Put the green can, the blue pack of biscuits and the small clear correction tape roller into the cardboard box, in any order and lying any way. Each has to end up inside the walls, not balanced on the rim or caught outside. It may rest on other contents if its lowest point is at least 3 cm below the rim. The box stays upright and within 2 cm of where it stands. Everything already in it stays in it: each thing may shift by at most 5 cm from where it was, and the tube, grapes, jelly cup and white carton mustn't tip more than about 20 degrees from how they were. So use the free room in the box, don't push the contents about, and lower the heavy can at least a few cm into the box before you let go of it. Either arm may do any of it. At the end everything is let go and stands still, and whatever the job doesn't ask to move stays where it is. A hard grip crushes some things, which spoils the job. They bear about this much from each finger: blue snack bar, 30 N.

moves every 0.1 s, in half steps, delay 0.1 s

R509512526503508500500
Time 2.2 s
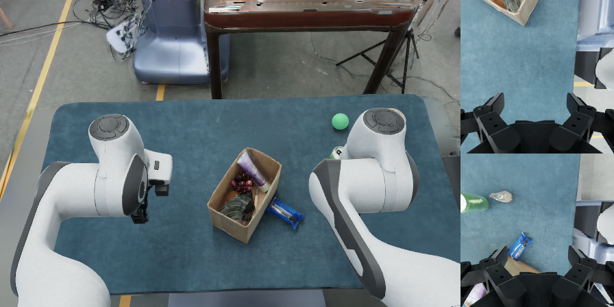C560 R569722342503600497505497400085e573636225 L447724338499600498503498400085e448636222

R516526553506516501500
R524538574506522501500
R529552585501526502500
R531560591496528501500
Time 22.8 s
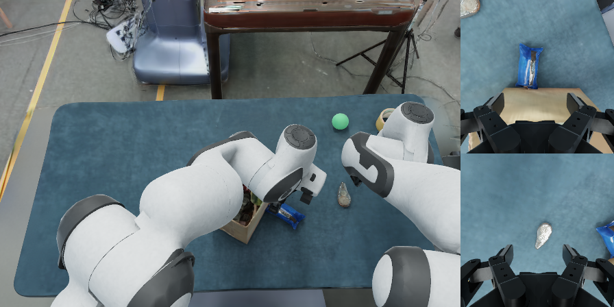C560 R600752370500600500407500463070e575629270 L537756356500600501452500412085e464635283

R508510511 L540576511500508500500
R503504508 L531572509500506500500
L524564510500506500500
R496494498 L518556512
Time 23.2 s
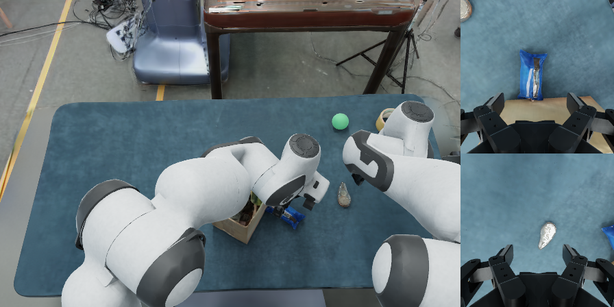C560 R601754372500600499407500462070e576630273 L541766356500600500447500415085e467638291

R496494495 L514550509500504500500
R496494495 L514544509
R498494494 L514538509
R498494494 L511536509501502502500
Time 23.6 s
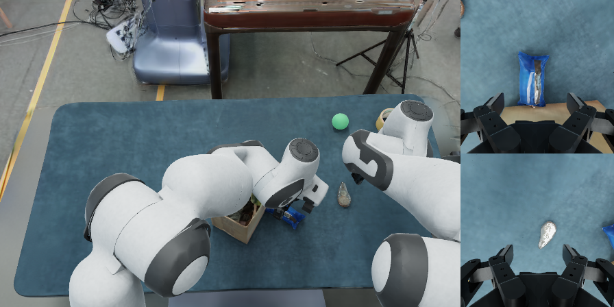C560 R601754372500600500408500462070e576630274 L542772356500600500445500416085e468641295

R498494494 L511534509
R498494494 L513532508503502500500
R498494494 L513532508
R496494495 L513528508
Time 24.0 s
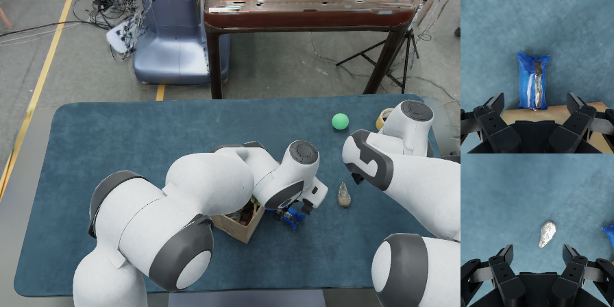C560 R601754372500600500408500462070e576630274 L542776357500600500444500417085e469642297

R495494494 L510522507
R497496492 L510518507
R497498492 L509514509
R497500492 L509512509
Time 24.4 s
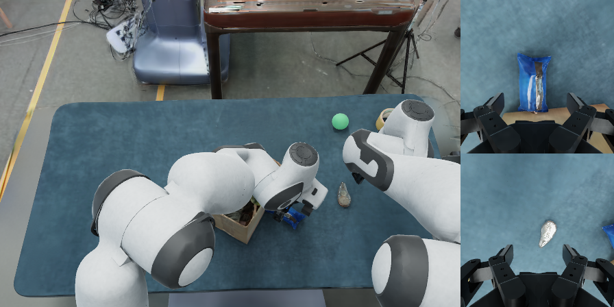C560 R601753372500600500408500462070e576630273 L542777357500600500443500418085e470643298

R497502492 L509514509
R496502495 L509512506
L507510503
L504506502
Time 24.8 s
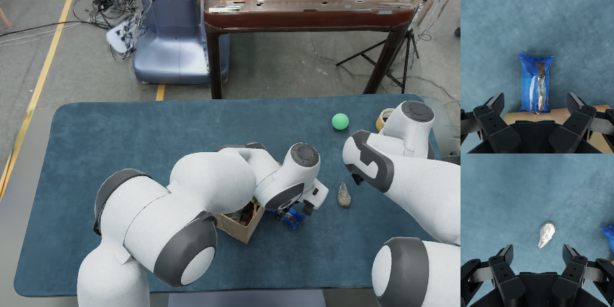C560 R601753371500600500408500462070e576630272 L543778357500600501444501417085e471644298

hold
hold
L497496500
L497496500
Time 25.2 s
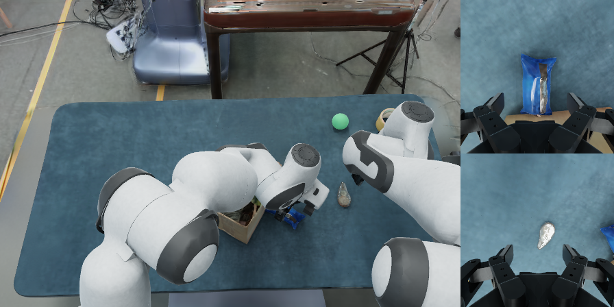C560 R601753371500600500407500462070e576630272 L544779358500600501444501417085e471645299

L498496497
L498496497
L498496497
L498496497
L498496497
L498496497
L500526500500508500500
L502556503500512500500
L502570503500514500500
L503582500497510500500
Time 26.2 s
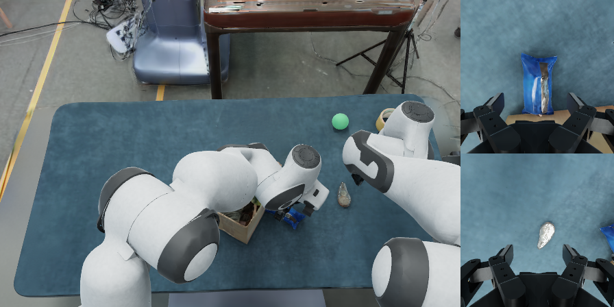C560 R601753371499600500407499462070e576630272 L543780358500600502442501419085e472645300

L504584499496506498500
L506562501497504500471
L506540505497502500471
L509520509500502500473
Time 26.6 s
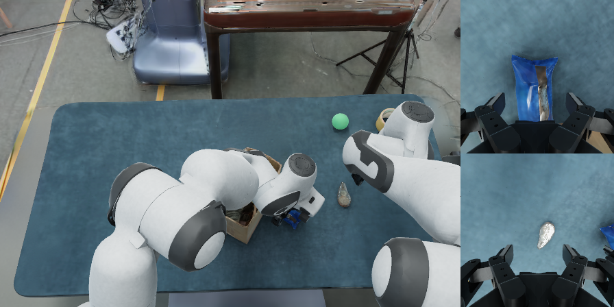C560 R601753371499600500407499462070e576630272 L543790357500600501439500421076e474650305

L508508511500502500488
L507506510
L506508508
L505508506
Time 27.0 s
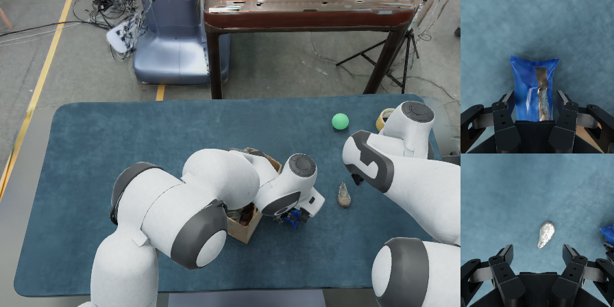C560 R601753371499600500407499462070e576630272 L543791358500600501439501421056e474650306

L504508505
L502506503
L500504500
L499504498
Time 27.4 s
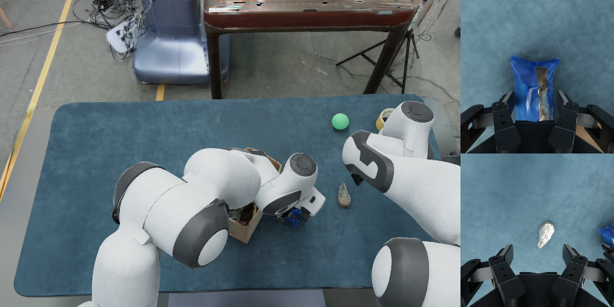C560 R601753371499600500407499462070e576630272 L544792358500600501439501421056e475651306

L498504497
L499502498
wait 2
L500464497
L503428493
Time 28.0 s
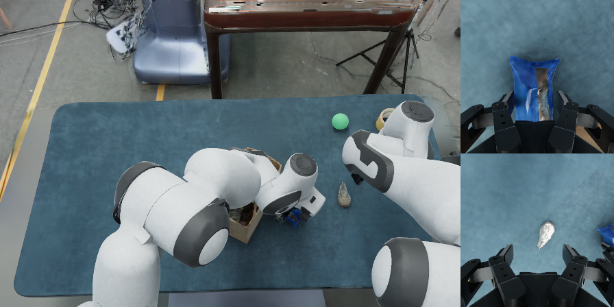C560 R601753371500600500407499462070e576630272 L544792358500600501438500421056e475651306

L507378490
L508336484
L503356483
L494346482
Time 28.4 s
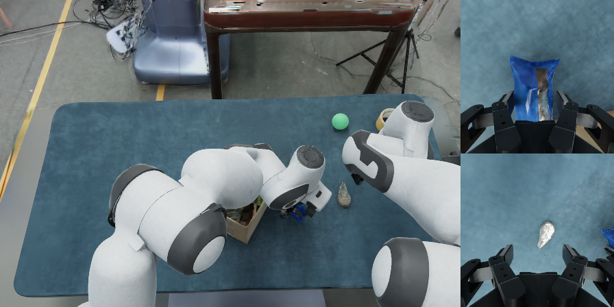C560 R601753371499600500407499462070e576630272 L547781359499600500438500422056e474648302

L491344477
L488384477
L486422481
L486460483
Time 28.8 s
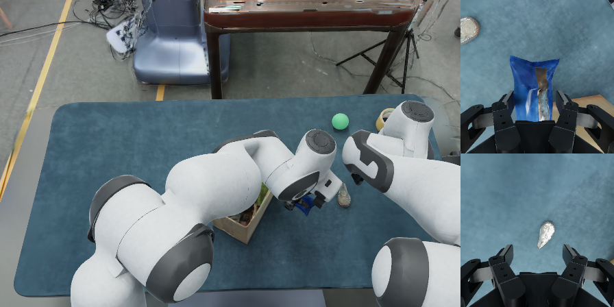C560 R601753371499600500407499462070e576630272 L548760358499600502438501422056e470640292

L486484483
L487494482495496496500
L487494482495496496500
L488492487
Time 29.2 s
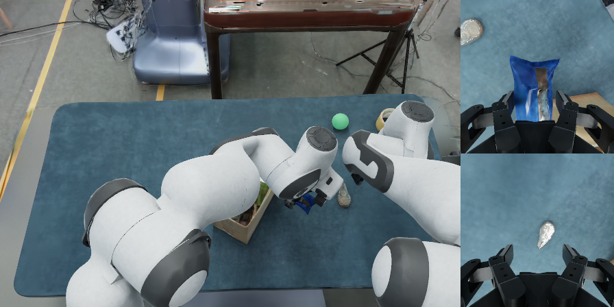C560 R601753371499600500407499462070e576630272 L548760358499600501438500421056e469639290

L490490490
L493488493
L496488495
L498492497
